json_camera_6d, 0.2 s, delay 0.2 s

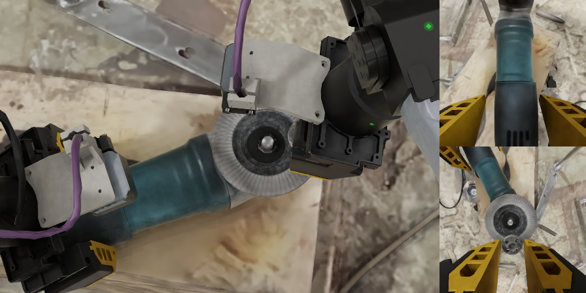R 71 -12 872, -34 26 90, 13 -94 32, 29. L -115 54 930, 58 2 81, 33 91 -26, 78. Camera 1091, -1 -29 -96
{"right": {"position": [0.071, -0.012, 0.872], "rotation": [-0.929, -0.230, -0.290, 0.134, -0.939, 0.317], "gripper": 0.029}, "left": {"position": [-0.115, 0.054, 0.930], "rotation": [0.740, -0.422, -0.523, 0.334, 0.906, -0.259], "gripper": 0.078}}

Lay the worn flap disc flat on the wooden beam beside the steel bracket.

{"right": {"position": [0.117, -0.012, 0.842], "rotation": [-0.794, -0.338, -0.505, 0.203, -0.931, 0.304], "gripper": 0.000}, "left": {"position": [-0.107, 0.029, 0.862], "rotation": [0.719, -0.426, -0.549, 0.419, 0.896, -0.146], "gripper": 0.079}}
